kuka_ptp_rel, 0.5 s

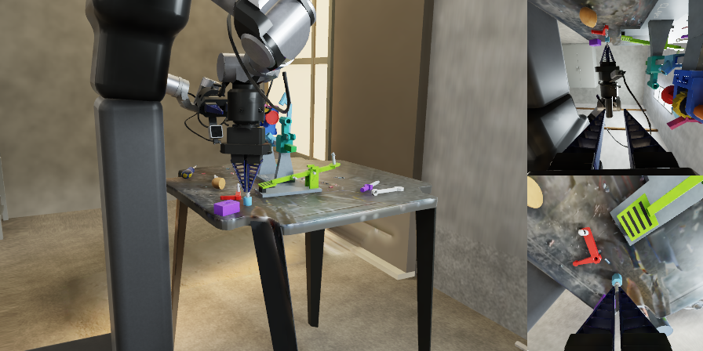R joints -48 -44 79 -118 -44 82 -57, 192 -132 44, 0 1 -100, 81 -58 0, 8. L joints -8 37 -3 -71 119 97 20, 244 150 200, -6 -99 -15, 100 -6 -1, 33. Camera -218 -1180 325, 39 90 -22, 92 -40 0

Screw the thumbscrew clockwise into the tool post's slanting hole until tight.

R: PTP_REL {A1 -1.19, A2 -5.51, A3 -1.94, A4 -11.16, A5 -0.16, A6 2.16, A7 1.03}
R: GRIP(0.0)
L: PTP_REL {A1 1.64, A2 -3.35, A3 -4.31, A4 -9.77, A5 -1.79, A6 -8.81, A7 -4.83}
L: GRIP(32.2)
